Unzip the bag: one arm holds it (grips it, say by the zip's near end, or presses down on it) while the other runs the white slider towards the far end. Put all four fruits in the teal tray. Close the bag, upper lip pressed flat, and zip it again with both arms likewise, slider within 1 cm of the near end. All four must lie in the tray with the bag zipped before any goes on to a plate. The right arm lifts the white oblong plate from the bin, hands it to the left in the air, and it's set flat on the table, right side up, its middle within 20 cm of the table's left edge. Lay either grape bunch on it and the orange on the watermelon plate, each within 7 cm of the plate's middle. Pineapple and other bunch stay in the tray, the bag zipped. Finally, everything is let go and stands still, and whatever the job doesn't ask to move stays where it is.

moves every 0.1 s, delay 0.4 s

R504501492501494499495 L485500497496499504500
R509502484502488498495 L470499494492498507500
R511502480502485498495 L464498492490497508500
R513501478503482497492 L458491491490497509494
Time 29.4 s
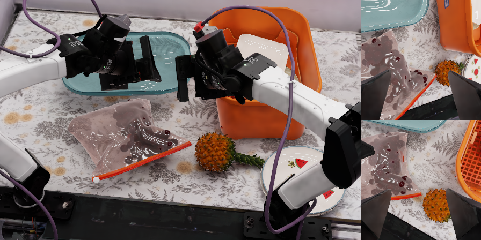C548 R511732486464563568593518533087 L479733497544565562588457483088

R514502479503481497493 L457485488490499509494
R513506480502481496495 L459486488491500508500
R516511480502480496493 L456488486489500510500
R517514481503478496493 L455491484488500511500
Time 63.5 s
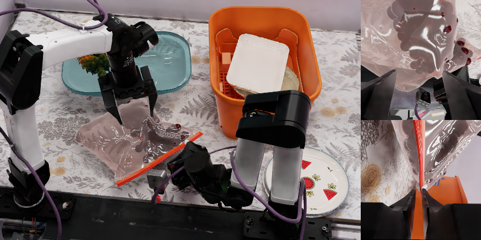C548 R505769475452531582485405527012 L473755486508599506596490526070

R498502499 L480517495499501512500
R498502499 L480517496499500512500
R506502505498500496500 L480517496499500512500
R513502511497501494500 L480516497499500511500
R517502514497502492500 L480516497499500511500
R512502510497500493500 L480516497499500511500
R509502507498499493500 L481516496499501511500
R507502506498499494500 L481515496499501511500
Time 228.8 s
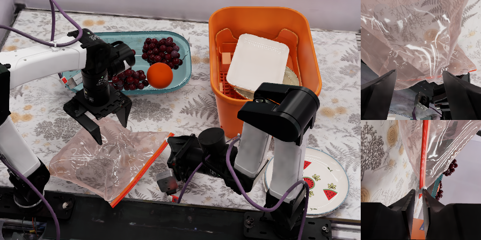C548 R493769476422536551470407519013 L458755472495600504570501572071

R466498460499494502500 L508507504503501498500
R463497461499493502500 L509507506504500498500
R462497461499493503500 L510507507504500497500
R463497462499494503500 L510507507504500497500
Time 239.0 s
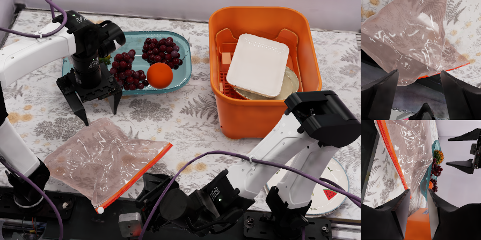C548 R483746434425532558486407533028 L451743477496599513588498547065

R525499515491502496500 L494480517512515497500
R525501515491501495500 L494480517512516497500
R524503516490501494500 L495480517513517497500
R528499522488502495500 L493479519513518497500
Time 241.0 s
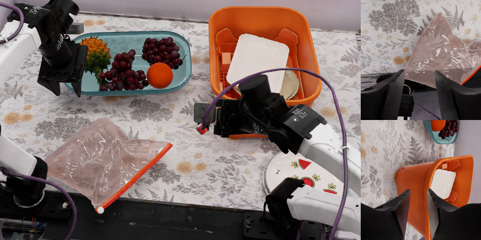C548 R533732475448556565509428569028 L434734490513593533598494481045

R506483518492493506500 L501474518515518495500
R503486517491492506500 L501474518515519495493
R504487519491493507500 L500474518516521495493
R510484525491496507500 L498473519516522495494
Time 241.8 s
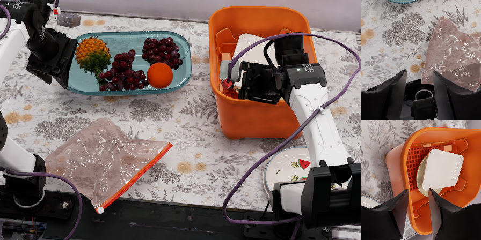C548 R546727488450566557514442580033 L428731495524590537590494457039

R500508531490500508500 L508482511510514496500
R498509534491501508500 L510485506508510496500
R497508528492501508500 L510485505507507496500
R495507526494502508500 L509485505507506496500
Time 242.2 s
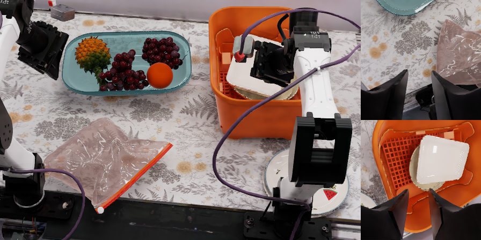C548 R553729499452572550519453586033 L424727500531586541582498442035

R494503524496503507500 L508485505506505496500
R494503525497503507500 L507486504506504497500
R493503524497502506500 L505490503505502498500
R493502522498502506500 L503495502
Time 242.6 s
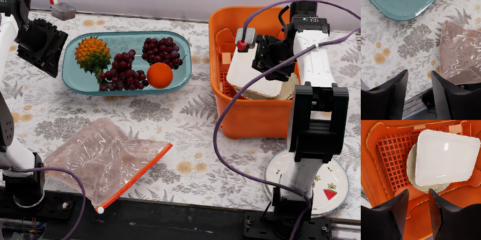C548 R554735506452576543521463590033 L425726500534585540578498438035

R493500520499501505500 L501497501
R494499518500501505500 L500498502
R494498517500501504500 L499498502
R494499517500501504500
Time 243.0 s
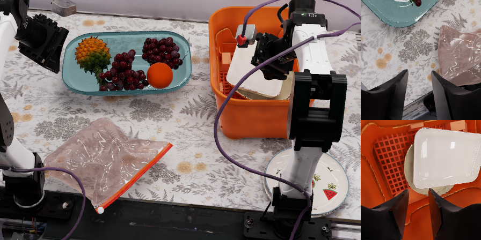C548 R555739511451577540526469591033 L427724501538582542576498435035

R493499518500501504500
R493498516500500504500
R492496514501500504500
R492494511501499504500
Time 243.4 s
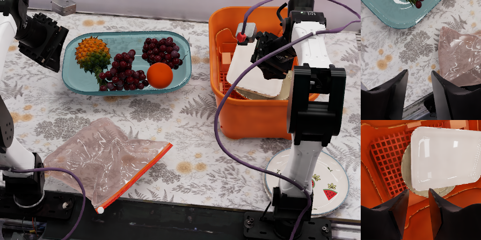C548 R555741513452578540528470591033 L427723502538582544576499435035

R491493510502499504500
R491493510502499504500
R491493509501499504500
R491494508501498504500
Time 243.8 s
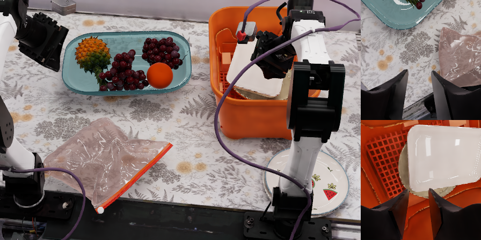C548 R556742514452578540529471591033 L427723502538581544576499435035

R492497505501498504500
R494499501500498504500
R495499499500498503500
R496500499
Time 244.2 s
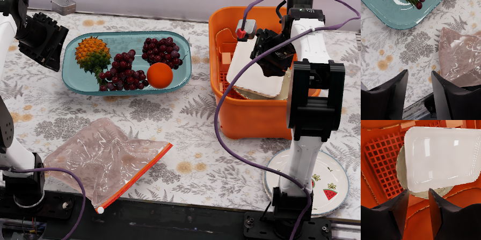C548 R555740517452578541530470591033 L427723502538581544576499435035

R498501499
hold
hold
hold
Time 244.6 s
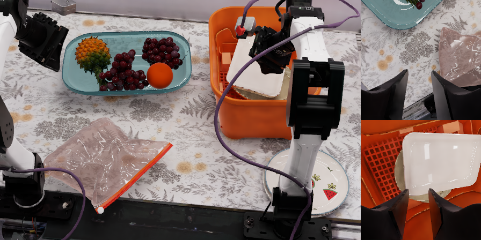C548 R554740517449576541530471591033 L427723502538581544576499435035

hold
R495515500
R489528501498500501500
R487532501
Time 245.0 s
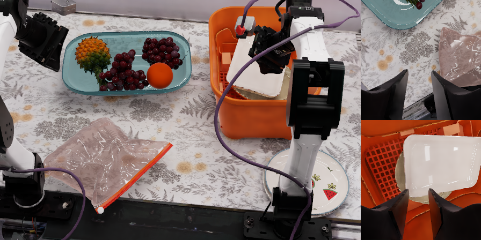C548 R553740517449576541529471591033 L427723502538581544576499435035

R487538501497501501500
R490536503
R492532503
R494530504
R497525505
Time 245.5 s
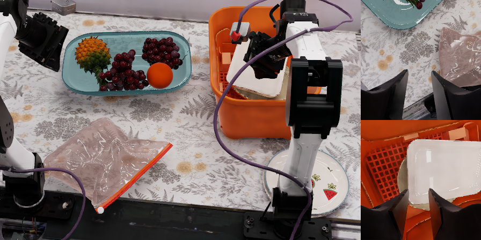C548 R549748517447576538528473592033 L427723502538581544576500435035

R499523505499503499500
R501518502499503498500
R502517501499503498500
R502516499499503498500
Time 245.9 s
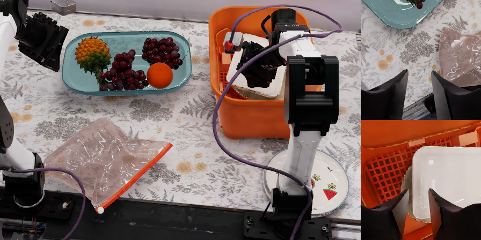C548 R546754518446575538528473592033 L427723502538581544576500435035

R502517498498503497500
R502519498498503497500
R503519498498502497500
R504519498498503497500
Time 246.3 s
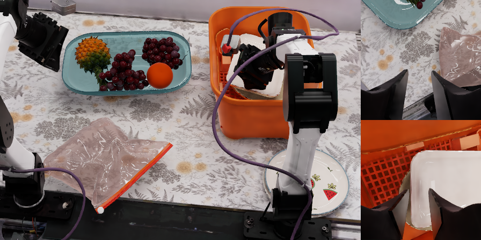C548 R544757520445574539528473592033 L427723502538581544576500435035

R506516498498503497500
R506513497498503497500
R506511496498503497468
R506511495498503497468
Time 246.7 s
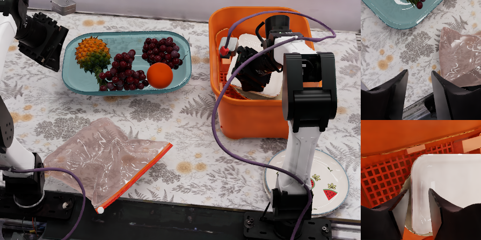C548 R543760521445574538528473592033 L427723502538581544576500435035

R506511495498503497478
R506509497499502497500
R506508497499502497500
R505508497498502497500
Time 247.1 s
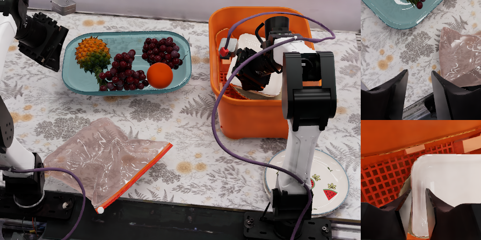C548 R543761521445574538529474592003 L427723502538581544576500435035

R505507497498502497498
R504506497498502498498
R504506497498502498498
R503505497498501498498
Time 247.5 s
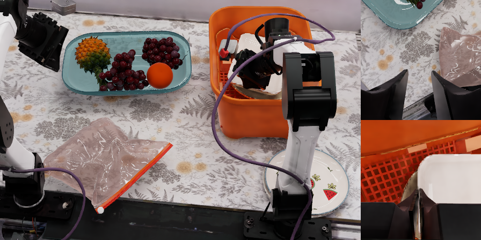C548 R543761521445574539529473592003 L427723502538581544576500435035

R502504497
R501503496
R501503496
R501503497
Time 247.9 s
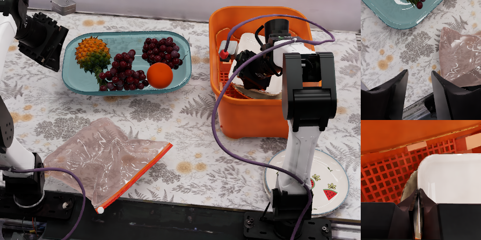C548 R544762521447575540529472591003 L427723502538581544576500435035

R501503497
R500503497
R499502497
R497500497498500502498
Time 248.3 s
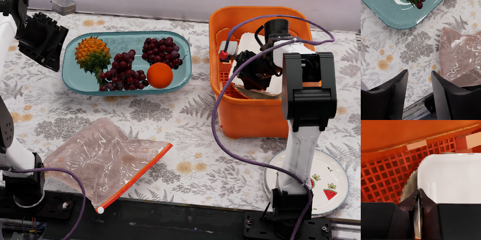C548 R544762521447575540529472591003 L427723502538581544576500435035

R497500497498499503498
R497499497498499503498
R497499497498499503498
R496499497498499502498
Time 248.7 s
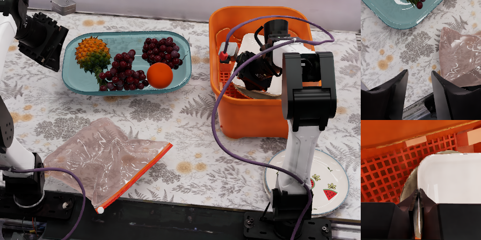C548 R545763521449576540529471591003 L427723502538581544576500435035

R496499497
R496499498
R497499498
R497487499506499499498
R497475499513499496498
R498463500519499492498
R498453501525499489498
R499441509532499487498
R503434517536500485499
R506426522538501485499
R507433528535501487499
R508424531537501487499
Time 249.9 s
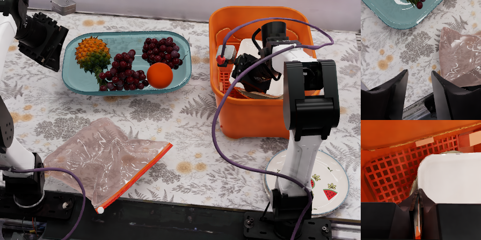C548 R543758515452576544526464590002 L427723502538581544576500435035

R509435531533501489499
R508422531530501491499
R506426531528500493499
R506429531527500494499
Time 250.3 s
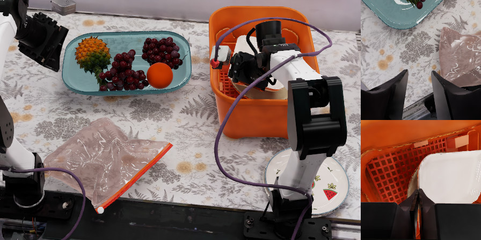C548 R543749513458574553523452585002 L427723502538581544576500435035

R505416531527500495499
R505424528525500495499
R505426528526500495499
R505439528526500495499
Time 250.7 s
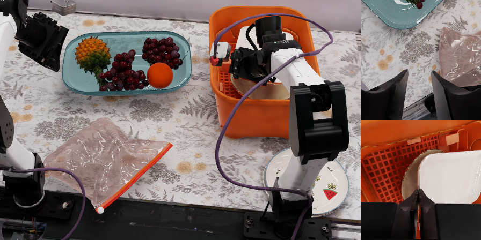C548 R544744514460573555521449583002 L427723502538581544576500435035

R506449524524501495499
R506449525524501495499
R506448527525501495499
R504448527525500496499
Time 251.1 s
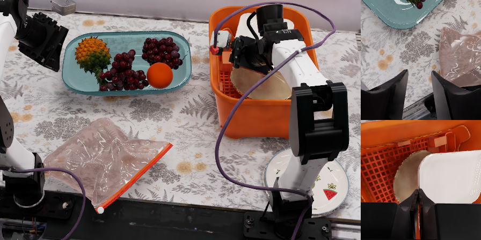C548 R544738514460572556521448583002 L427723502538581544576500435035

R502452526523500497499
R500462524519500499499
R498475521514500500499
R497487516509500501499
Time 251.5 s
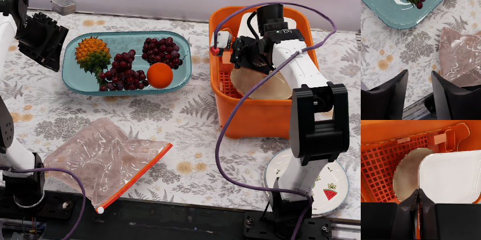C548 R545735515462571559519444580002 L427723502538581544576500435035

R497493512506500501499
R497496509504500502499
R498498507
R499502504
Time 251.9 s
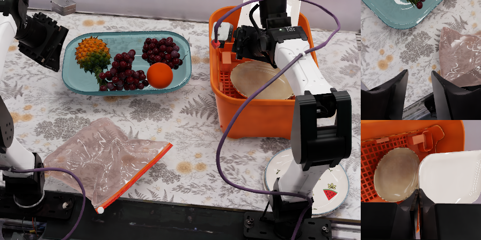C548 R546726519464563568518433572002 L427723502538582544576500435035

R499504501
R500505500
R500505498
R500504498
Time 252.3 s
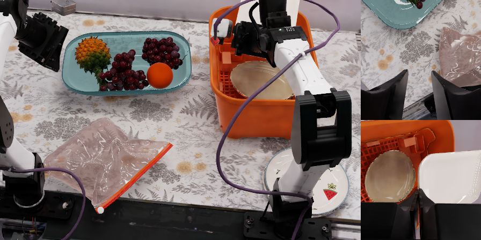C548 R545724521463560571518429569002 L427723502538582544576500435035

R500503498
R500503498
R500503498
R500503498
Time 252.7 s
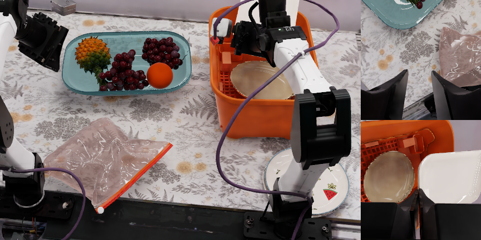C548 R545724521463560571518430569002 L427723502538582544576500435035

R500503498
R500503498
R500503498
R500503498
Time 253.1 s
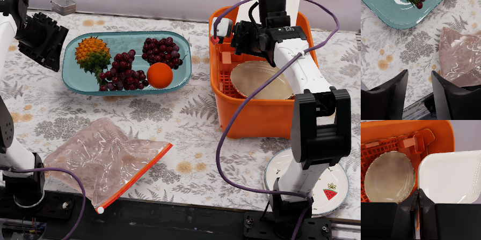C548 R544725521462560570518431570002 L427723502538582544576500435035

R500503498
R500503498
R488503489498495499499
R476503479497490499499
R466502471497486499499
R462500465497483498499
R462497463498482498499
R464498464498483498499
R463500464497482498499
R463502463496482498499
R464503464496483498499
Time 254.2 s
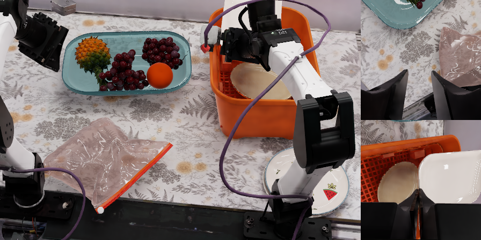C548 R534725514454562563509432573002 L427723502538582544576500435035

R464501464496483498499 L506500499496496497500
R465499464497483498499 L511499499494492494500
R466497465497483498499 L515497499491489491500
R465495465498483499499 L517494499491488490500
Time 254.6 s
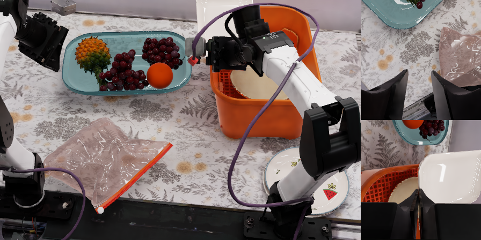C548 R522725504445565553496435576002 L427723502538582544576500435035

R465492465499483499499 L518491499491486489500
R464489467499483500499 L519487500492486489500
R463487468499483500499 L521486500493486488500
R463486470499483501499 L521485500493486488500
